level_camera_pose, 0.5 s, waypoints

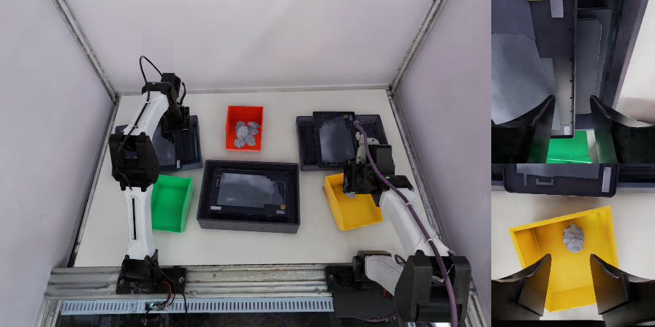R 309 859 439, -1 80 60, 100 0 1, 52. L -265 885 648, -2 98 20, 99 0 12, 47. Camera 953, -3 85 52, 100 3 0
R577715360499580560600500501052 L434721412498598520599500512047

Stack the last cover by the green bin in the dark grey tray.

R577715360499580560600500501053 L434723411497598518599500512046
